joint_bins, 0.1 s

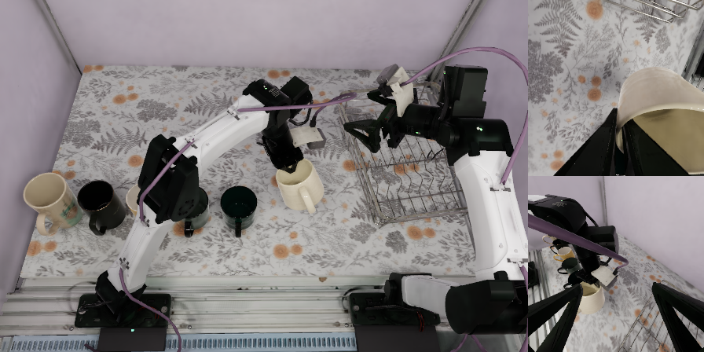R joints 0 68 77 -48 -44 -32, 308 -190 352, 56 69 -45, 79 -61 4, 92. L joints -45 131 125 -74 17 24, 309 -71 139, -8 -34 -94, -93 -30 19, 8. Camera -187 37 939, 51 -5 -86, -1 -100 4

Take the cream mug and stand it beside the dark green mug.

124 125 125 127 131 131 255 123 133 132 124 118 132 0
